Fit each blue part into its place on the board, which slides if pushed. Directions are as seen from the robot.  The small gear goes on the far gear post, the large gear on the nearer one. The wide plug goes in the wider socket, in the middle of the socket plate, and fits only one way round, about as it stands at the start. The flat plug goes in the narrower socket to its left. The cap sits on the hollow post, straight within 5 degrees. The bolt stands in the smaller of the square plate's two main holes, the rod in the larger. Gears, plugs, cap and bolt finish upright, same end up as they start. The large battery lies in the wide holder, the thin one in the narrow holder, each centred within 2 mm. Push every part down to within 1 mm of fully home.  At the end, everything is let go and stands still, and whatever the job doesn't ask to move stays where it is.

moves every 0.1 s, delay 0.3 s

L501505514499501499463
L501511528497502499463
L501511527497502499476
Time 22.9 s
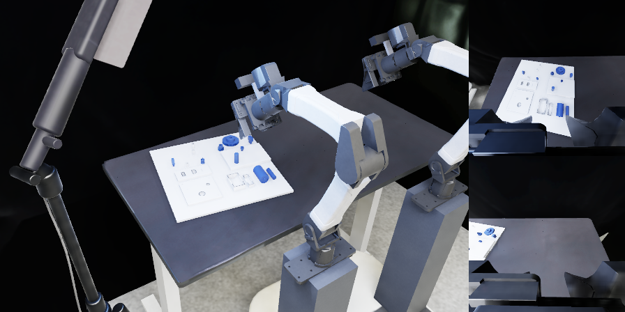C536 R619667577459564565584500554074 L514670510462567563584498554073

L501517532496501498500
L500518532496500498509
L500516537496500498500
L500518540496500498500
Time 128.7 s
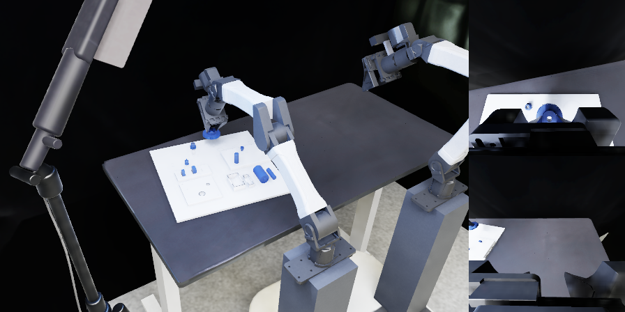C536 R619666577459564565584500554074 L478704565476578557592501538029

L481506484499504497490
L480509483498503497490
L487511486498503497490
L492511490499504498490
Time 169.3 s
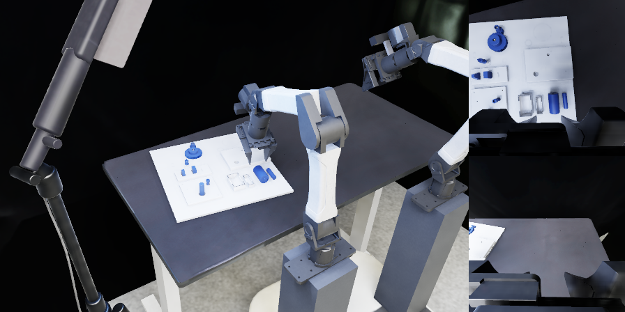C536 R619666577459564565584500554074 L522704518492593535595497531051

L498503505504496504500
L498502504503497504500
L499501505503497504500
L499499506503497504500
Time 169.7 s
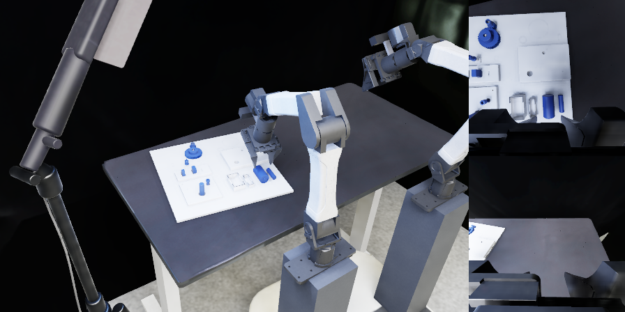C536 R619666577459564565584500554074 L524707519490593536594497533051

L498498505502497503500
L498499504502498503500
L498500503501498503500
L498501502501498503500
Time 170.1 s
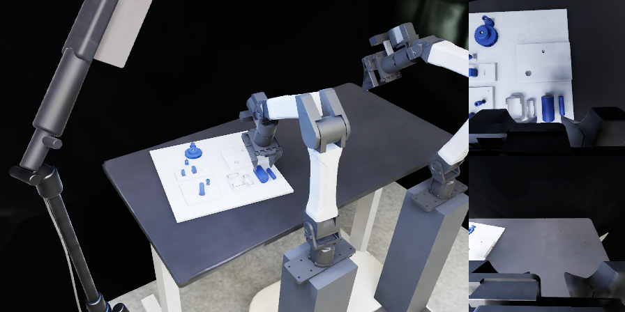C536 R619666577459564565584500554074 L525710520489592537594497534051

L498499501500498503500
L498497502500498502500
L498496502500498502500
L498496502500498502500
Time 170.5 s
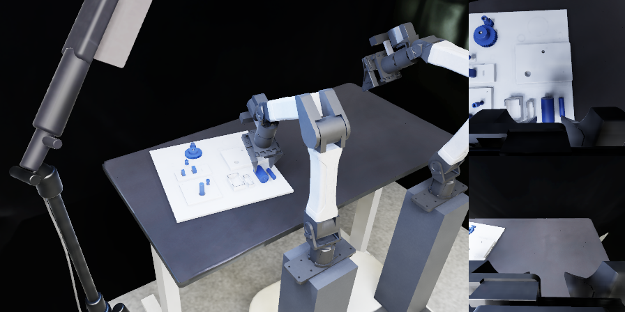C536 R619666577459564565584500554074 L524711520489592538594497534051

L498496502500498502500
L499496502
L499496502
L499496502
L498496502
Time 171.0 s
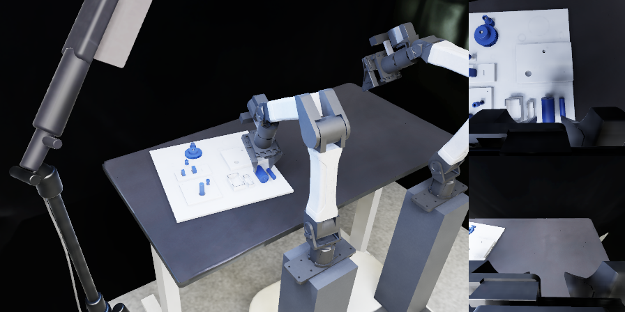C536 R619666577459564565584500554074 L524711520488592537594499535051

L499496502
L500497501
hold
L501500498
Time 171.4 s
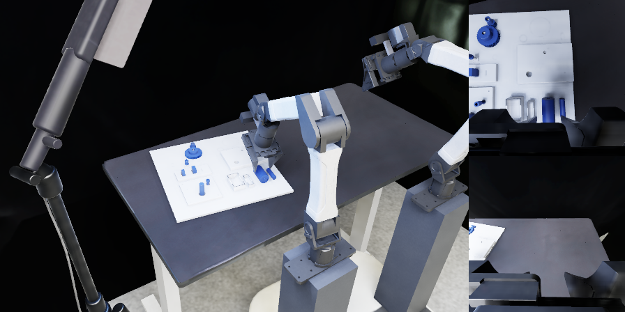C536 R619666577459564565584500554074 L524711520486592538594499535051

L501500498
L501500498
hold
hold
hold
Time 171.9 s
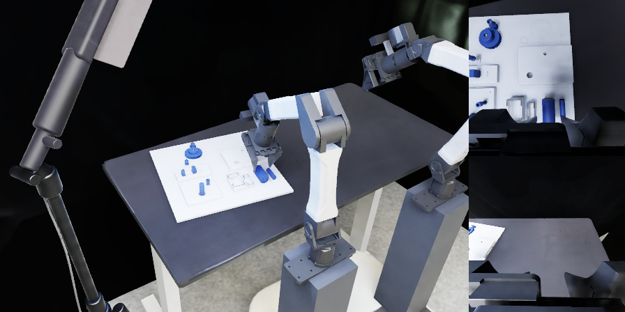C536 R619666577459564565584500554074 L524710521486592538593499536051

hold
L499503501
L498505503
L498508504
L497511505
L497512506
L496512506
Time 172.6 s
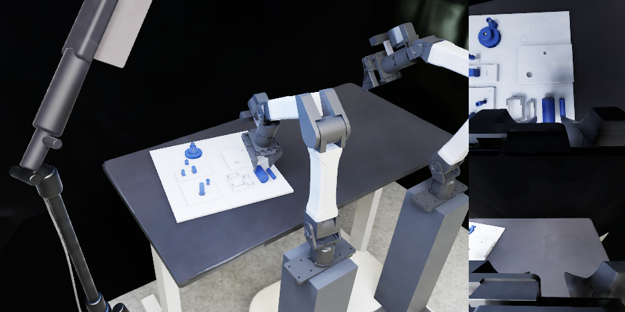C536 R619666577459564565584500554074 L524711520487592537593499536051

L497513506
L497512504
L498512503
L499511501
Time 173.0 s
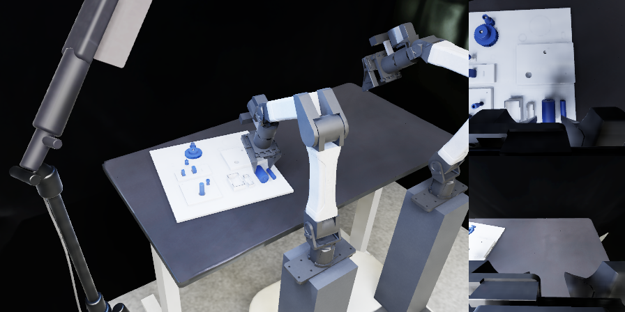C536 R619666577459564565584500554074 L523713521487592537593499536051

L499510500
L499510499
L500510498
L500508498
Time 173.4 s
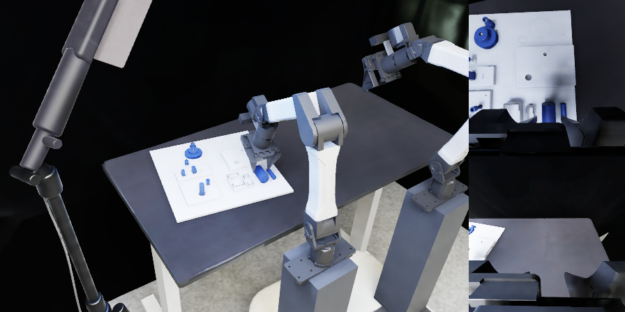C536 R619666577459564565584500554074 L523713522486591538593499536051

L499505499
hold
L499499502
hold
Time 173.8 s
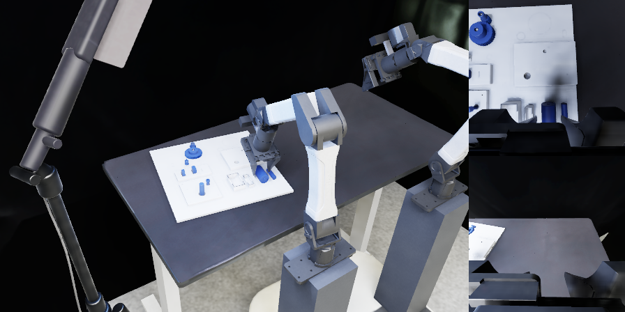C536 R619666577459564565584500554074 L523716522487592537593499536051

hold
hold
L500500499500499500460
L500500499500499500460
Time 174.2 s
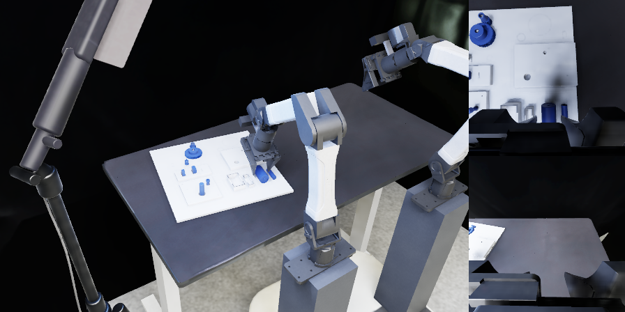C536 R619666577459564565584500554074 L523716522486592538593499536051

L500500499500499500462
L500500499500500500472
L501500499500500500473
L501500500500500500473
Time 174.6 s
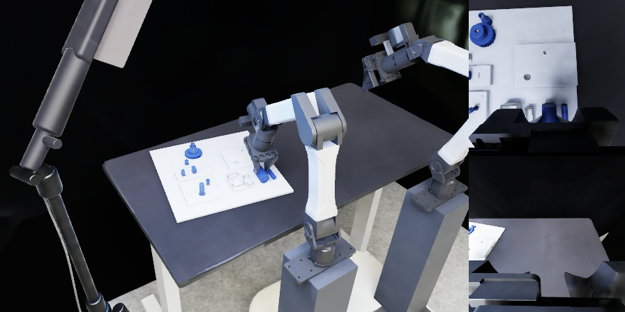C536 R619666577459564565584500554074 L523716522486592538593499536028

L500488499
L499476499499499500490
L494462497498499499490
L488448496498500499490
L476453491498500499490
L468464482496500499490
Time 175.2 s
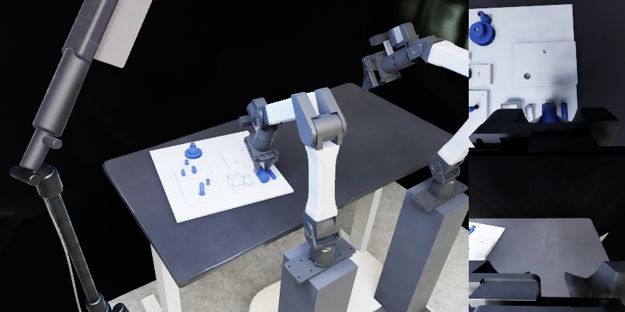C536 R619666577459564565584500554074 L523713522487593536593499536028

L472478477494501498490
L473492476493502497490
L476502481494504496490
L478507485495504496490
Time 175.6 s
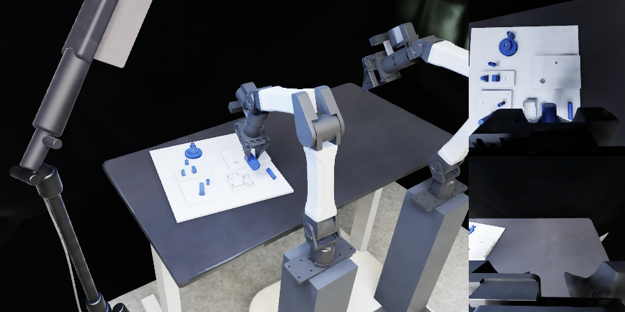C536 R619666577459564565584500554074 L511701519484592534592502540028

L484511490496504496490
L490510495498504498490
L494509500499503498490
L496508502
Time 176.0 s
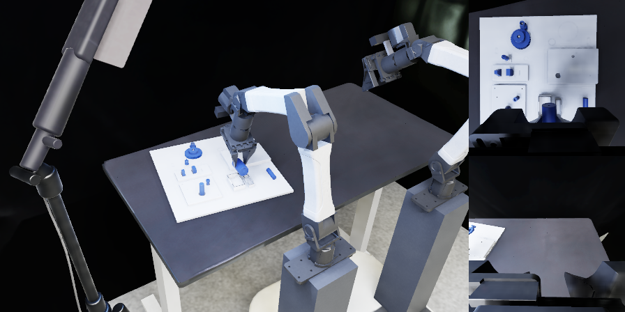C536 R619666577459564565584500554074 L504704513487595529592501539028

L497509503
L498509504
L499507503
L499507503
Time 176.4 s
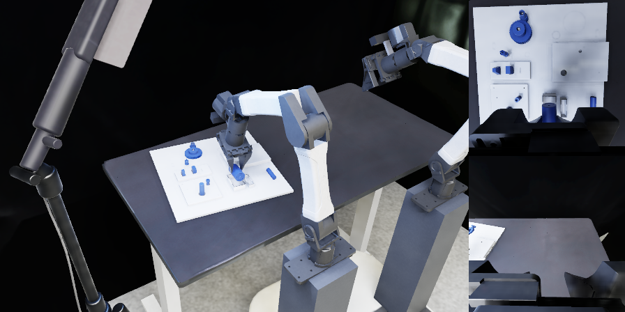C536 R619666577459564565584500554074 L503708513488596527593501538028

L499506503
L499506503
L499506502
L499505502
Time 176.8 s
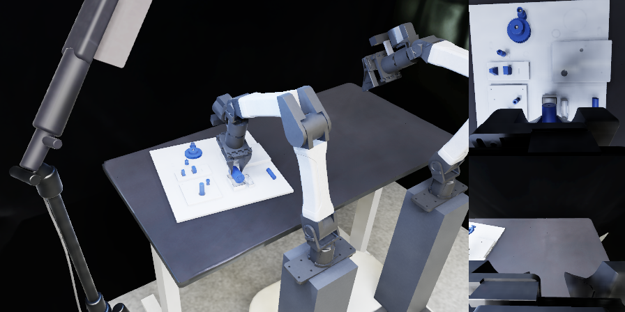C536 R619666577459564565584500554074 L502709513488595527593501537028

L499505502
L499504503
L499503502
L500502502
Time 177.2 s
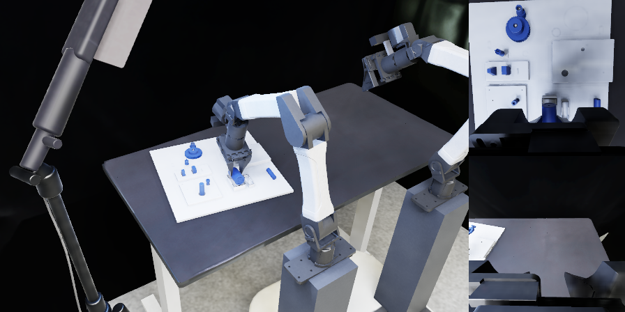C536 R619666577459564565584500554074 L502711513488595527593501537028

L500502502
L500502502
L500501502
hold
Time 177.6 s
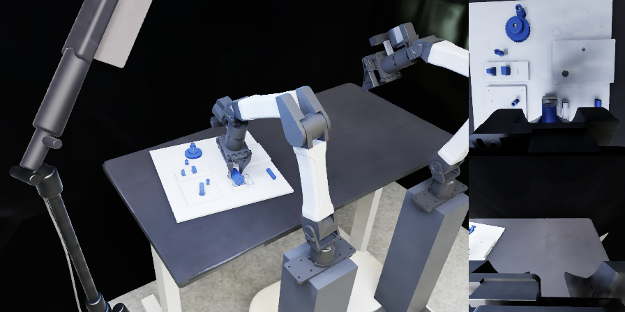C536 R619666577459564565584500554074 L502711513488595528593501537028

hold
hold
hold
hold
L498499505502501501490
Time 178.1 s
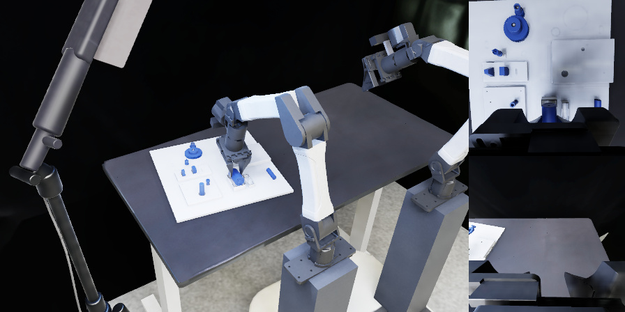C536 R619666577459564565584500554074 L502712513489595528593500537028

L496499509503501502490
L494497514504501503490
L492495517505501503490
L493494515506501503490
L493492514507500504490
L494491513508500505490
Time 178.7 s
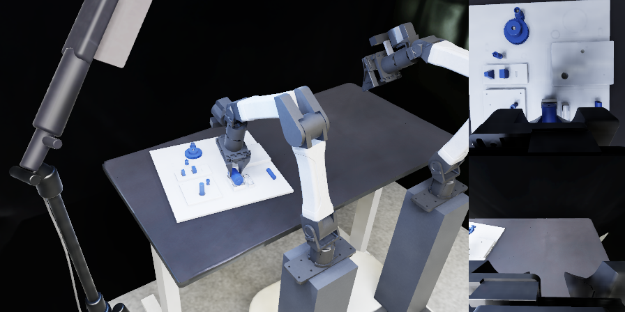C536 R619666577459564565584500554074 L502712515489595529593500536028

L495492512510501505490
L496493509511500505490
L497492507512500506490
L498490504510500505490
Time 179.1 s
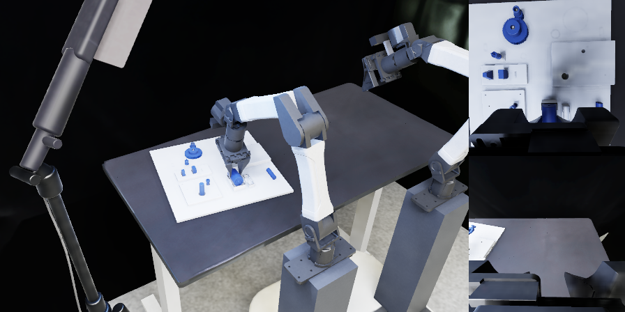C536 R619666577459564565584500554074 L502714515489595530593499536028

L500492501507500504490
L499493501505500503490
L500495501504500502490
L501496499502500501490
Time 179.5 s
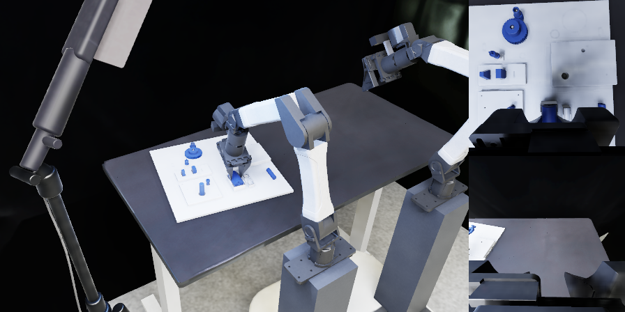C536 R619666577459564565584500554074 L502716514487593535593499536028

L502497497
L504499494500500501490
L504500494
L504501494
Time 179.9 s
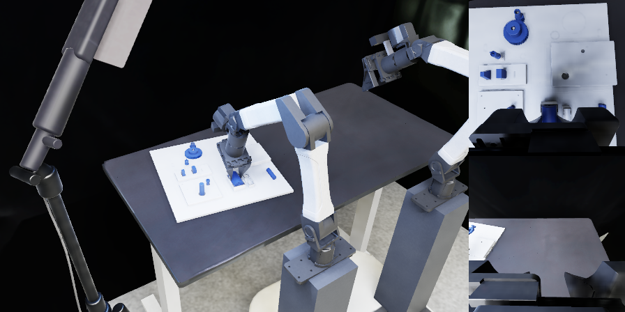C536 R619666577459564565584500554074 L502716514487592536593499536028

L504503494
L504505493498499499490
L505506492497499499490
L505506492497499499490
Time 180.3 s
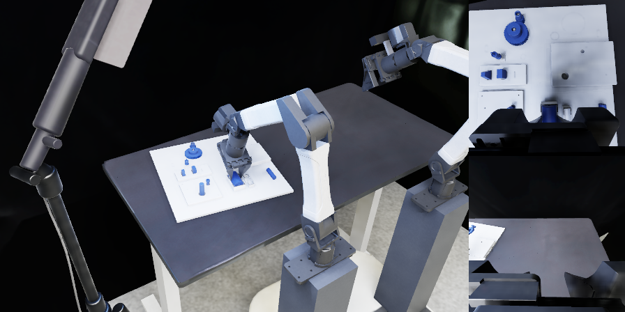C536 R619666577459564565584500554074 L502716514486592538593500536028

L505506492497499499490
L505506492497499499490
L505506492497499499490
L505506492497499499490
L505506492497499499490
L505506492497499499490
L505506492497499499490
L503502496498500499490
L501499499500500500490
L501498499500500500514
L501497499500500500514
L501485499500500500514
L500472499
L506460501
